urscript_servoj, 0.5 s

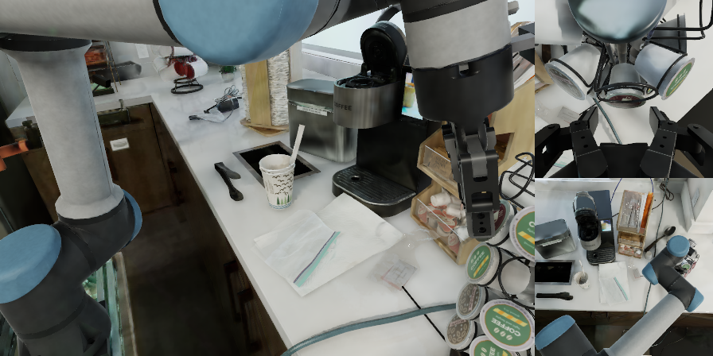R joints -229 -81 86 -110 -89 -4, 510 -372 278, 19 -18 -97, -70 -71 0, 58. Camera 208 -551 488, 34 81 -48, 90 -42 -8
servoj([-3.9937, -1.4197, 1.5075, -1.9206, -1.5491, -0.0698])
rq_move(81)

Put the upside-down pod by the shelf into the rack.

servoj([-3.9969, -1.4757, 1.5284, -1.8846, -1.5479, -0.0734])
rq_move(80)
